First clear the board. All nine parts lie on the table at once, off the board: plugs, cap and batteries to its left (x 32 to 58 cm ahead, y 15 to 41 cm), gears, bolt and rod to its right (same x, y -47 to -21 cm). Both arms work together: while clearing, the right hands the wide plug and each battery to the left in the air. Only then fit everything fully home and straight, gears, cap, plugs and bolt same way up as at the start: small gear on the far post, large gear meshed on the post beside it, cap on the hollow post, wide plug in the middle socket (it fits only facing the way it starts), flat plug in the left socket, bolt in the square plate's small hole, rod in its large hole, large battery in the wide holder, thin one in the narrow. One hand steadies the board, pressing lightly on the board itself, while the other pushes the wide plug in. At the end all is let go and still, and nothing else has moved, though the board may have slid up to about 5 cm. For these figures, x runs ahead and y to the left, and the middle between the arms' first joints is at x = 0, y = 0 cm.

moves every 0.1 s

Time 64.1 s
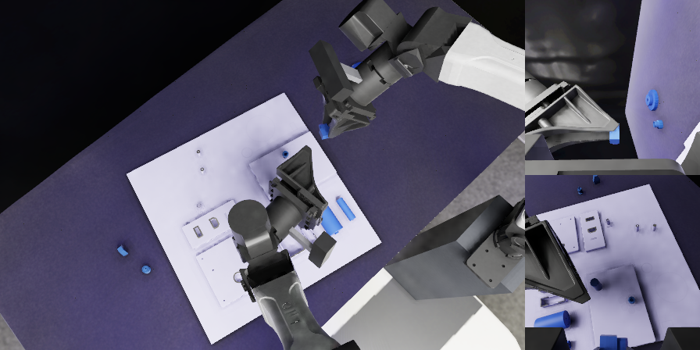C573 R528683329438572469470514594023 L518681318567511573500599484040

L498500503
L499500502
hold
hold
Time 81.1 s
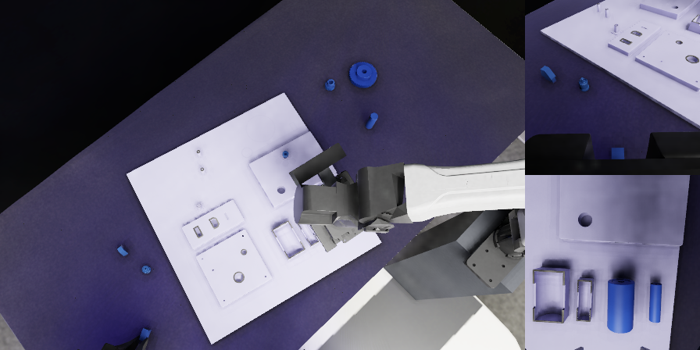C573 R533704288485597519584502554055 L444716240528550582595500468009

R505505507502502499500
R505504506
R504502504
hold
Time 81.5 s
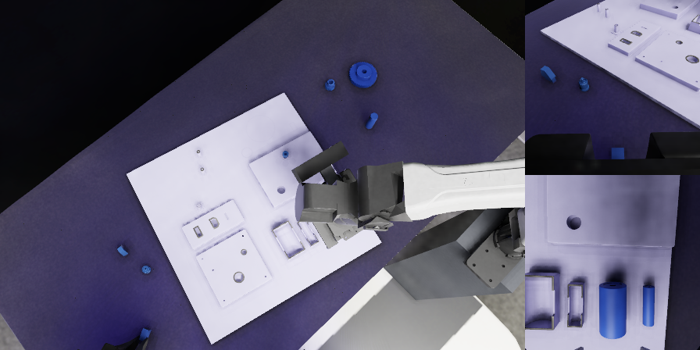C573 R535705290487597521585500553055 L444716240528550582595500468009

hold
hold
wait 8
R498509502
R497519505
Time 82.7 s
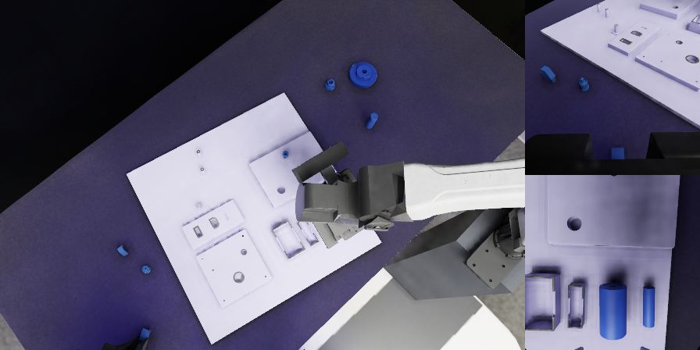C573 R534706290486597521585501553055 L444716241528550582595500468009

R496526506
R494528508
R493526506
R494525504
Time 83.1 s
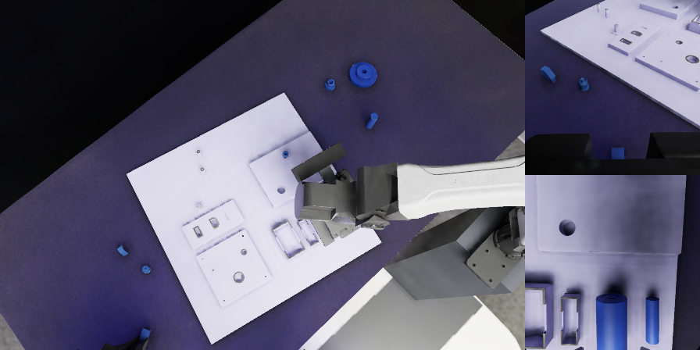C573 R534711291485596522585502552055 L444716241528550582595500468009

R497521503
R498517502
R499514502
R500512501
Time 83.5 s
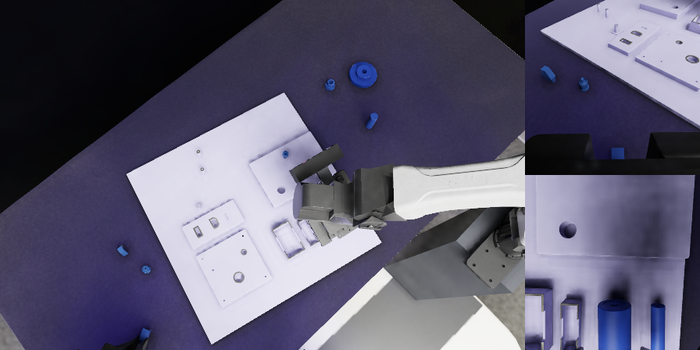C573 R533713292484596522585503552055 L444716241528550582595500468009

R501512501500499497500
R502512501500499497500
R502510501500500497500
R502505501
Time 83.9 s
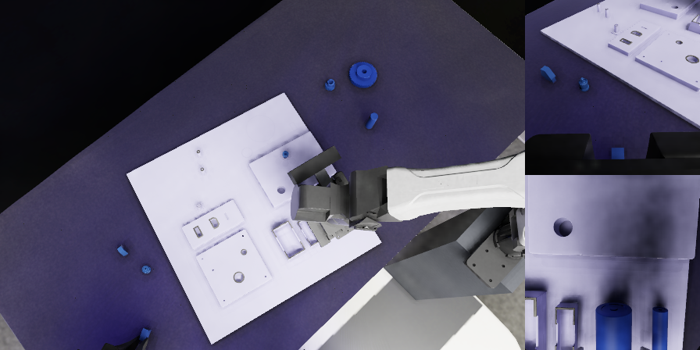C573 R533716292486597522585501553055 L444716241528550582595500468009

hold
hold
hold
hold
R499499500500500500460 L500501499500500500529
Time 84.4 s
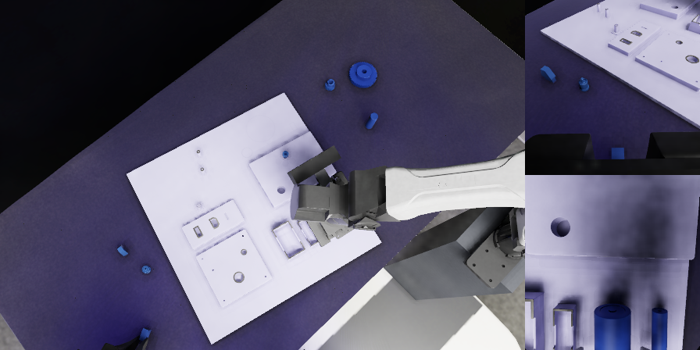C573 R533717292486597522585501552048 L444716240528550582595499468011

R499499500500500500460 L500501500500500500529
R499499500500500500460 L499500500501499500526
R500499500500500500472 L497492504504498502500
R499499500500500500472 L495483506505498503500
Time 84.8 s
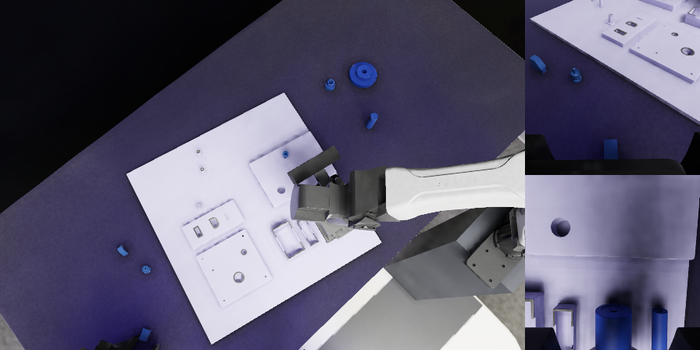C573 R533717292486597522585501552029 L445719239531553579594496466039

R500499500500500500472 L495474506505498503500
R500477500 L496466505505498503500
R500454500 L496457505505498503500
R499452500 L493449506505498505500
R499458500 L491444507506498506500
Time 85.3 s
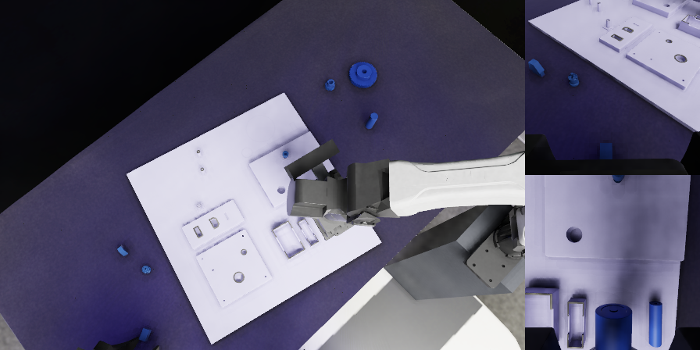C573 R531708292486597522585501552029 L446714238532553578594493466039

R504471500493498509490 L503442516505496500522
R505479500486497517490 L517443525503494492522
R501480501480495527490 L538449539501491480512
R493479499476494534490 L552454549499488471500
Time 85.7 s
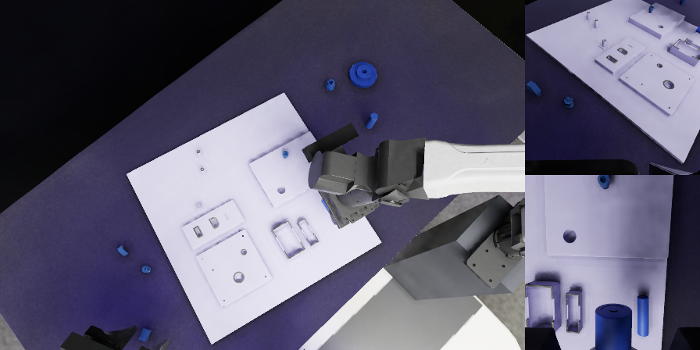C573 R536704295474596510585517550029 L452705244537554576593481469062

R482477495474491540490 L562459554499485464500
R476476492473490543490 L561461557499482462500
R475474491473489545490 L556461558499480463500
R476470491474488546490 L553460559500479463500
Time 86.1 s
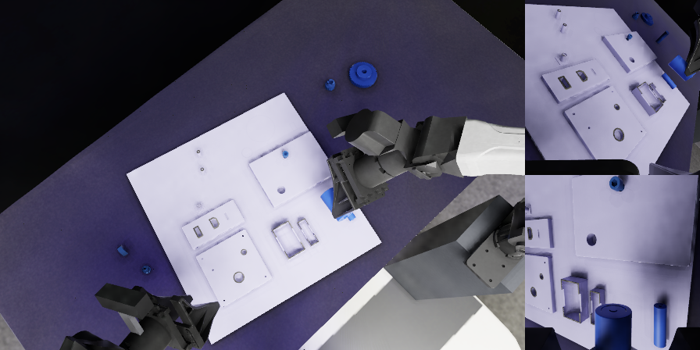C573 R534703296444582485572557540029 L476701258549548573580442485062

R477466491474488547490 L551459561501479463500
R479461492475488549490 L550458562501479462500
R481459492475489549490 L550456563502480461500
R483460493475489548490 L549454565503481460500
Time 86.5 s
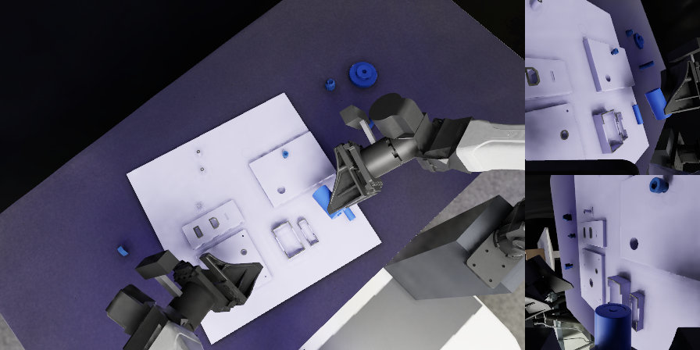C573 R531699296421552467545585525029 L493698271550541576559419505062

R484455497482490537490 L554451567503481458500
R485446501489491529490 L562447570503482454500
R489448502496493522490 L562445565506487461500
R494461500499495515490 L561442560508490468500
